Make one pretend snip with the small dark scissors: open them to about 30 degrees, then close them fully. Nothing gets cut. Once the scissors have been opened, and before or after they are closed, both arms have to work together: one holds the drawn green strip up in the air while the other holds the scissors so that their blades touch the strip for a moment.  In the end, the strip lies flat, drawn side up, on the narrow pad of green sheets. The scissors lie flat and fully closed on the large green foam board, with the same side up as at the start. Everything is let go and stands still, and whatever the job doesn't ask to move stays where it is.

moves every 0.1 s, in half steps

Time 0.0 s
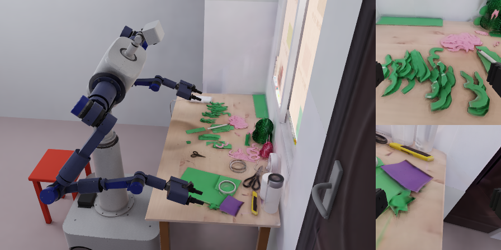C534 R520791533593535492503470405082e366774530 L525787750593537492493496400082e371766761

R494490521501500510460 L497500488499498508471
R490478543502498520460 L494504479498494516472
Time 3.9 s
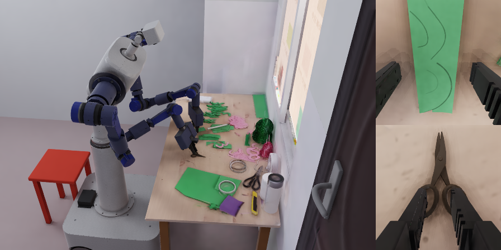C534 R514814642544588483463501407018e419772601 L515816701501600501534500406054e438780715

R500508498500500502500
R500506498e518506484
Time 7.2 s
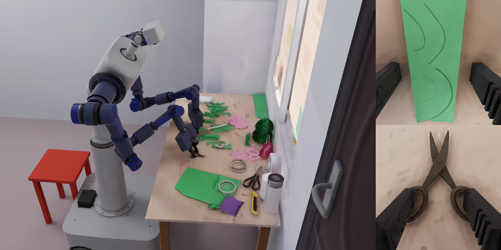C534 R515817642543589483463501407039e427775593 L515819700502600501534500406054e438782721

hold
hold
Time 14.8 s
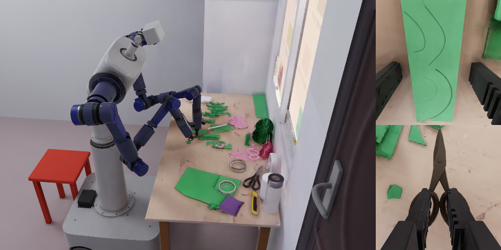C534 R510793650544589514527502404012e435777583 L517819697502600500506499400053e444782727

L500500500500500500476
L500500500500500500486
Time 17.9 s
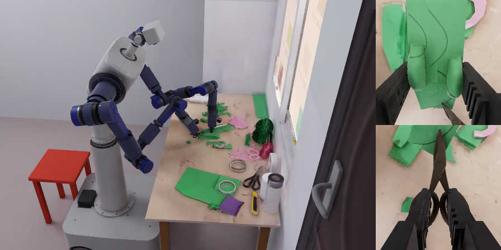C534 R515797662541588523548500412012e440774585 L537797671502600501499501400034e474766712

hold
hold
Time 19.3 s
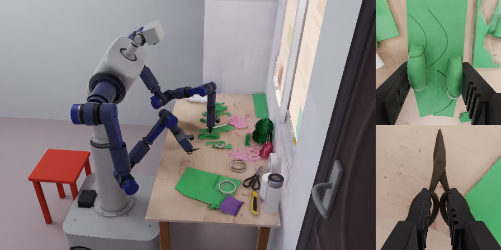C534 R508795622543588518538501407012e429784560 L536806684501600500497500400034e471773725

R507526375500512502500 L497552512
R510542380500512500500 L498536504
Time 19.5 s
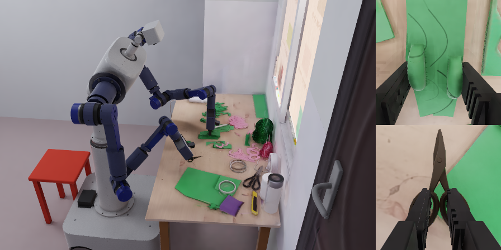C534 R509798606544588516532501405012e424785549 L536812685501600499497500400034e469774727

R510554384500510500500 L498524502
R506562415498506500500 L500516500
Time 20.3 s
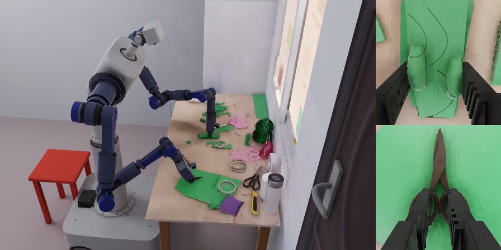C534 R511815590544589514528501404012e412785536 L536816685501600500497500400034e468775728

hold
hold
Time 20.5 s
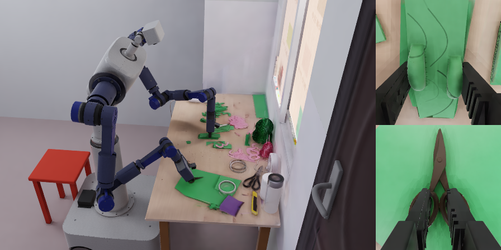C534 R510815590544589514528501404012e412785536 L536816685501600500497500400034e468775728

hold
R500500500500500500504 L500500500498502500514
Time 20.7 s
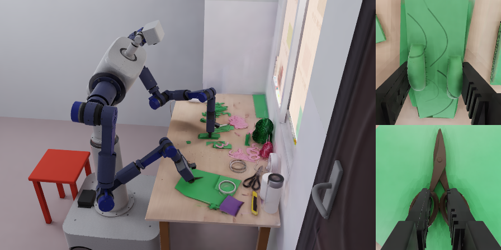C534 R510815590544589514528501404013e412785536 L536816685501600500497500400037e468775728

L500500500498500500512
L500500500500500500506
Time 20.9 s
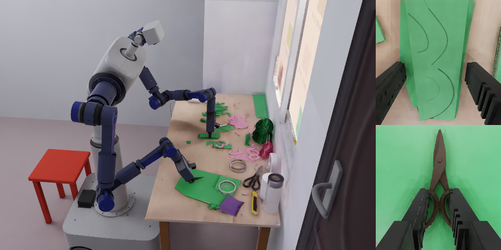C534 R511815590544589514528501404015e412785536 L536816686501600499496500400046e468775728

hold
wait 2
R500492500 L500492500
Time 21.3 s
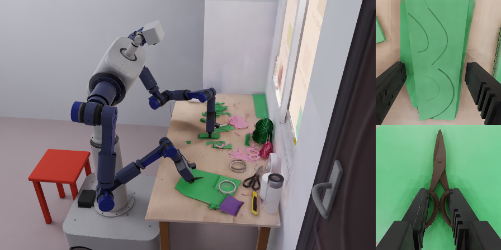C534 R510815590544589514528501404015e412785536 L536816686501600500497500400046e468775728

R500486500 L500486500
R498472500 L500472500
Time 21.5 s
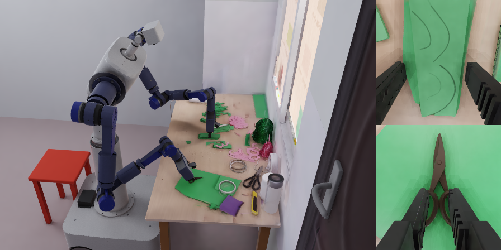C534 R510813590544589514528501404015e413785536 L536815686501600500496500400046e469775728

R494460499 L500462500
R485444495500500500534 L502446500
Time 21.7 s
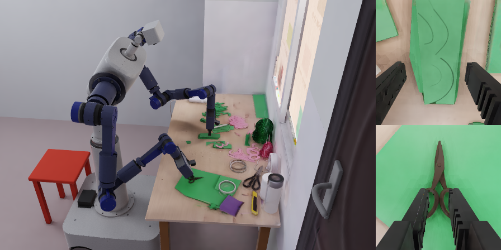C534 R509808589544589514528500404022e415785536 L536810686501600500496500400046e470774727

R477434492500500500534 L502432500
R475434492500500500540 L502432498500500498523
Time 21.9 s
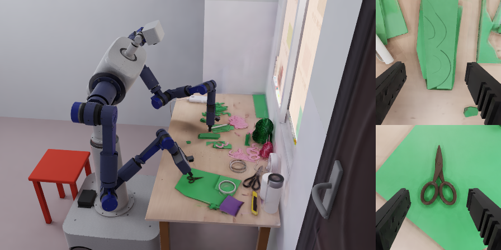C534 R507801589544589513529500404052e417785537 L536803686501600500496500400052e472772726

R477440494500500500525 L500438498500500500523
R483456496502500500522 L500456498500500500524
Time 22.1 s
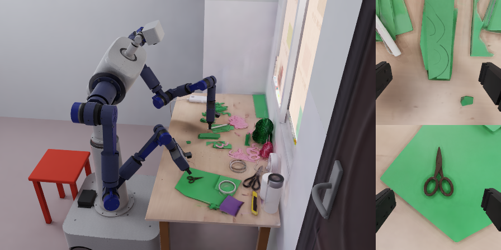C534 R505795588544589514529501404073e419785537 L536797686501600500496500400072e474771724

R490470497502500500513 L502470498500500500513
R494486497500500500505 L502484500500500500506
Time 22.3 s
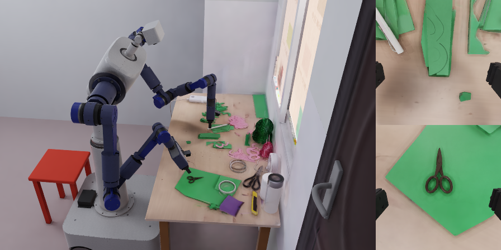C534 R504793588544589514529501404081e420785537 L536795686501600500496500400081e475770724

R498496500 L502494500
hold
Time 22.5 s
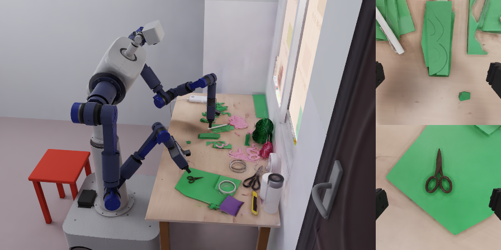C534 R504793588544589514529501404081e420785537 L536794686501600500496500400081e476770723

hold
hold
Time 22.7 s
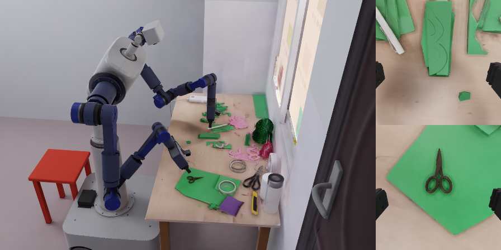C534 R504793588544589514529501404081e420785537 L536794686501600500496500400081e476770723

hold
hold
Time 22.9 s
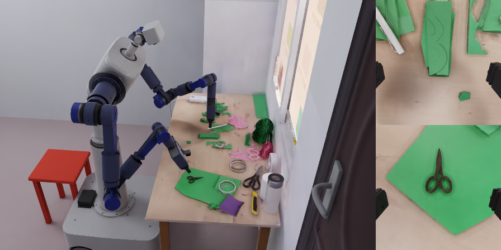C534 R504793588544589514529501404081e420785537 L536794686501600500496500400081e476770723

hold
hold
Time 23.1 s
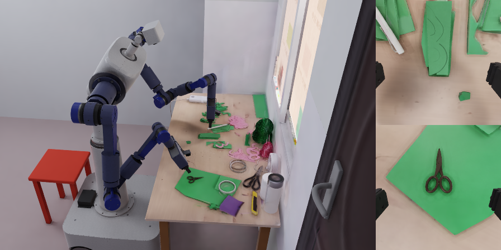C534 R504793588544589514529501404081e420785537 L536794686501600500496500400081e476770723

hold
hold
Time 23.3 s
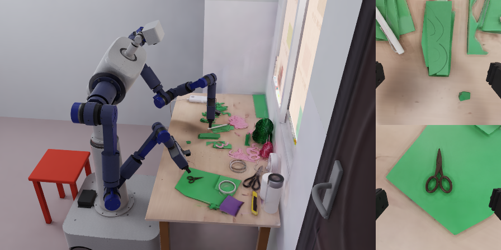C534 R503793588544589514529501404081e420785537 L536794686501600500496500400081e476770723

hold
hold
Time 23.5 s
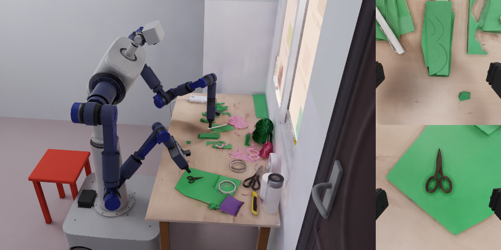C534 R504793588544589514529501404081e420785537 L536794686501600500496500400081e476770723

done
